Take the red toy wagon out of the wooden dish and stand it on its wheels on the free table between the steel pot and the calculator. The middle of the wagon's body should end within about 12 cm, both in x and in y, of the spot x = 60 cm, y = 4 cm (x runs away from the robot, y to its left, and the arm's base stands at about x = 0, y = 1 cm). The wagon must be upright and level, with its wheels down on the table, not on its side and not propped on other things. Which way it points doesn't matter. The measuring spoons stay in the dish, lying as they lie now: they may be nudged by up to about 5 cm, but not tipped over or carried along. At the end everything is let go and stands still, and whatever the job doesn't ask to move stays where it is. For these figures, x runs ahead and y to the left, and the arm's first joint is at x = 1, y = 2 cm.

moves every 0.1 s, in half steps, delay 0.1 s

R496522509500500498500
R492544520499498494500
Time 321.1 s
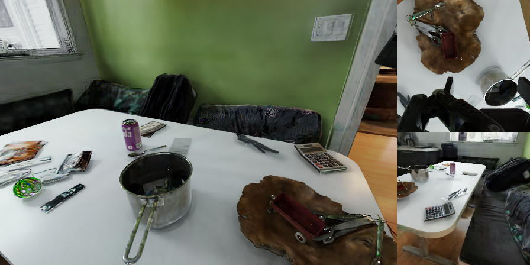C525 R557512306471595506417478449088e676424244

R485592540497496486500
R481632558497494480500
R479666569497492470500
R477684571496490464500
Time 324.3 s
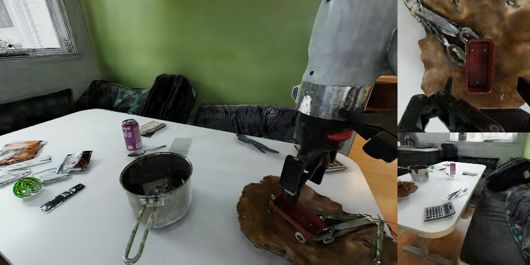C525 R552571322500600500418500443088e624421290

R495590503
R493590504
R488572503
R484556504
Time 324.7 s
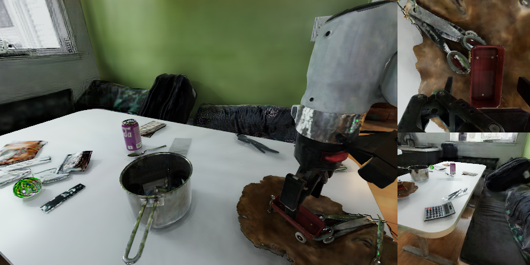C525 R554582322500600500418500443088e618425296

R483538506
R483526506
R485518508
R487516507
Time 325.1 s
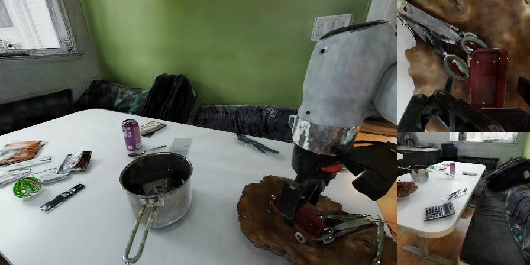C525 R553585322500600499418500443088e615428299

R489516507
R491516506
R491514504
R493512504
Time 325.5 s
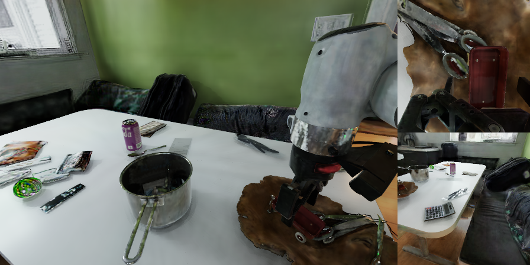C525 R552586322500600499418500443088e614428299

R497508503
R499502502
hold
hold
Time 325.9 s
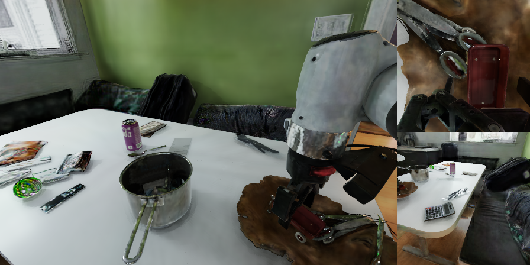C525 R551587323500600499418500443088e613429300

R502496500
R502496500
R502496500
R502496500
R502496500
R502496500
R502496500
R502496500502498500460
R502496500502498500460
R502496500500500500460
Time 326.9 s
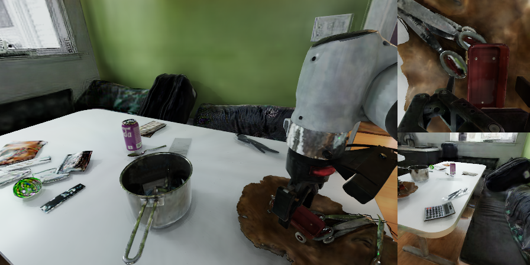C525 R551587323500600500418500442075e613429300

R504498499500500500460
R503498497500500500460
R503500497500500500460
R505500497500500500460
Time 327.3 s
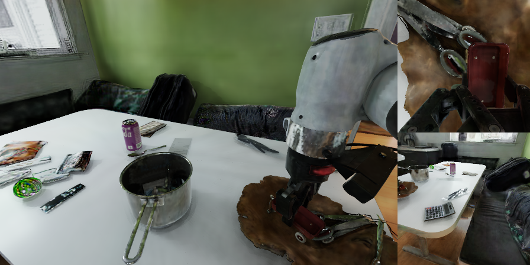C525 R551587323500600500418500442051e613429300

R503500497500500500460
R503500497500500500460
hold
hold
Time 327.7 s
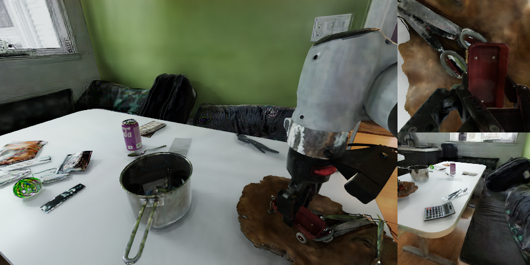C525 R551587322500600500418500442051e613429299

hold
hold
R500484502
R500468502
R500434502
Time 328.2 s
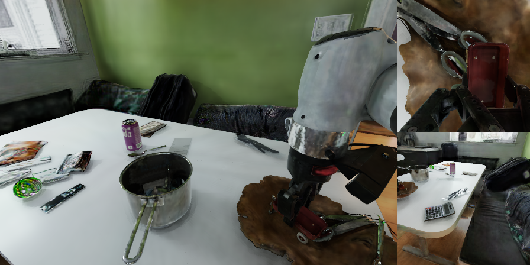C525 R551586323500600500418500442051e615428298

R502406500
R503394497
R508392498
R512424497
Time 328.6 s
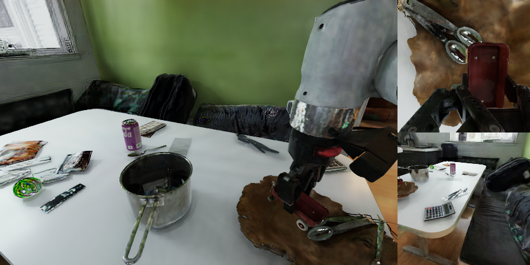C525 R550574323499600501417500444051e620423292

R513456495497496497490
R511482495495496497490
R509496494495496497490
R503500497495496497490
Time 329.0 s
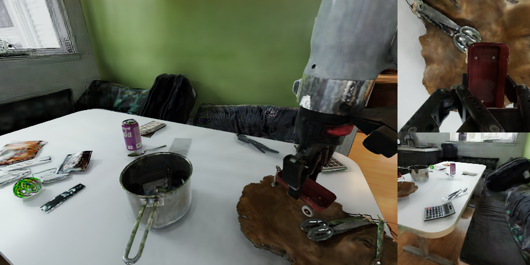C525 R552568323499600502417500444051e625420287

R501498498495496497490
R498498499496496499490
R496496501
R494496501
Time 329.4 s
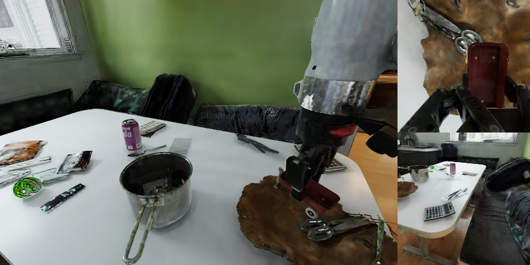C525 R552569322500600500418500443051e626420287

R494496501
R494498501
R496498501
hold
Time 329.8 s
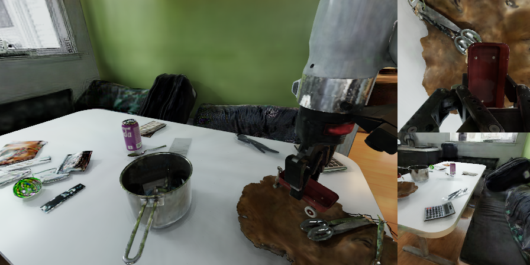C525 R552568322500600500418500443051e626420287

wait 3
R498498519
R498492537498500499490
R496484581496500499490
R494480616491500498490
R491482646489500498490
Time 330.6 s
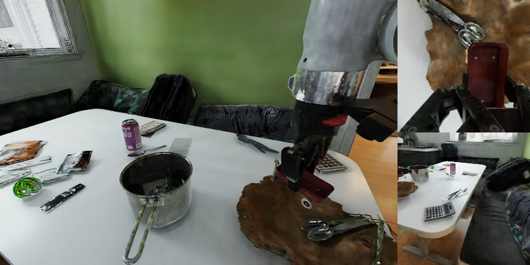C525 R552565330500600499418500443051e626420290

R488490661487500497490
R485506664485500497490
R481520665483498498490
R478542661483498498490
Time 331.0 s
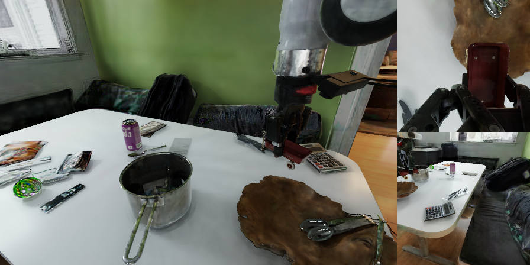C525 R552560354501600493418497443051e625424299

R478562661485500497490
R478596636489500498490
R481622613493500497490
R485638575
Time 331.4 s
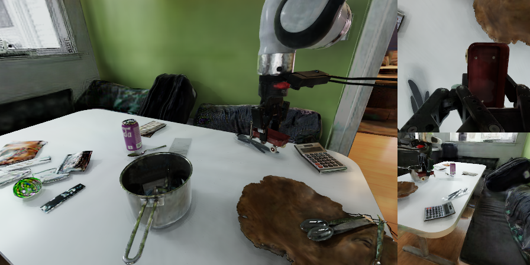C525 R550567374501599487418494443051e620433313

R489640550
R492624535
R495608530505498497490
R496584526508498498490
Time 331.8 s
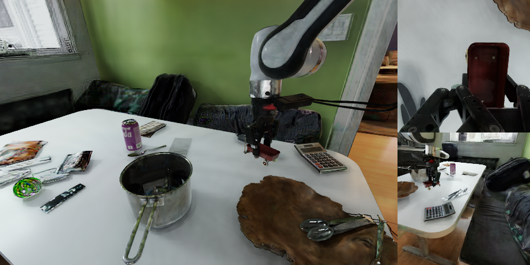C525 R549583377501598483417491444051e615443322

R500566525510496498490
R501546522510496498490
R503534520509496496490
R503526520509496496490
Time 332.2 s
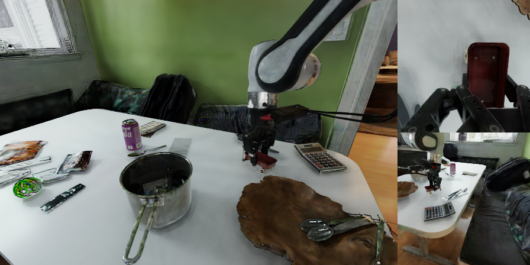C525 R548588378501598482418491444051e613447325

R504524518509496496490
R506526517509496496490
R508526515509498496490
R505524513507498496490
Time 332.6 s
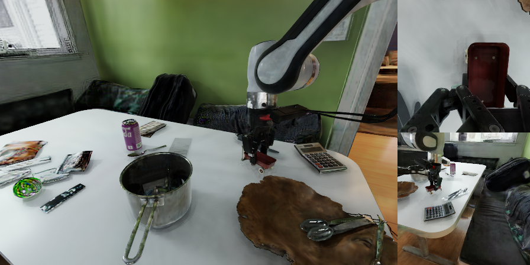C525 R549589379502599484418492443051e613448325

R502518508
R499510504
R501506504
R502506500
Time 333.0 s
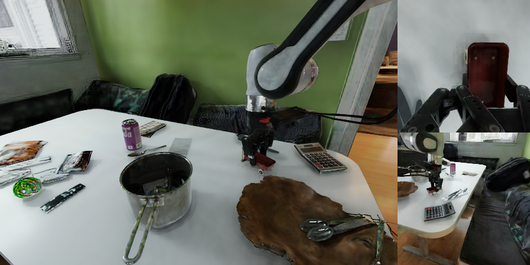C525 R548590380503599486419494442051e612449325

R502506500
R502506500
R502506500
R502506500
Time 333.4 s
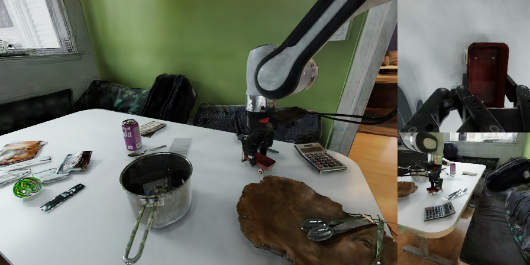C525 R549590380503599487418495442051e612449325

R502506500
R502506500
R502506500
R502506500
R502506500
R502506500500500500538
R502506500500500500538
R503506497500500500538
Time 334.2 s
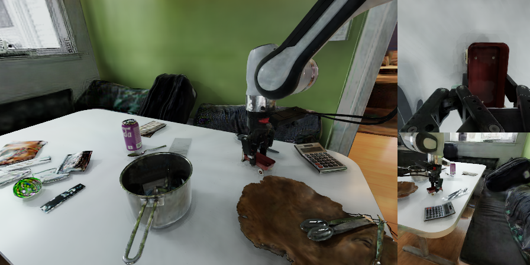C525 R549591381503599487418495443058e611449326

R501500498498500500529
R498490499498500500521
R496482501500500502512
R496482499
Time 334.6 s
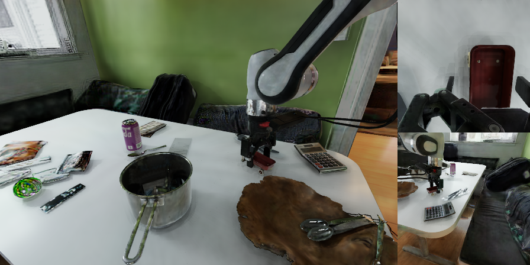C525 R549593380503599487418495443086e611450326

R499484496
R501488494
R502490491
R504494489
